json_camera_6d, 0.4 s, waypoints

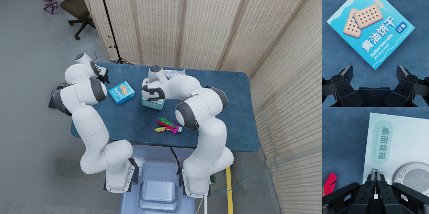R -37 -61 1315, -2 49 87, 16 -86 49, 1. L -415 -156 1383, 28 49 83, -16 87 -46, 75. Camera 1255, 0 -46 -89
{"right": {"position": [-0.037, -0.061, 1.315], "rotation": [-0.987, -0.150, 0.060, 0.160, -0.858, 0.488], "gripper": 0.001}, "left": {"position": [-0.415, -0.156, 1.383], "rotation": [0.947, 0.008, -0.320, -0.162, 0.874, -0.458], "gripper": 0.075}}

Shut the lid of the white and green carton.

{"right": {"position": [-0.038, -0.056, 1.318], "rotation": [-0.987, -0.148, 0.070, 0.163, -0.873, 0.459], "gripper": 0.000}, "left": {"position": [-0.415, -0.156, 1.383], "rotation": [0.948, 0.007, -0.319, -0.161, 0.874, -0.459], "gripper": 0.075}}
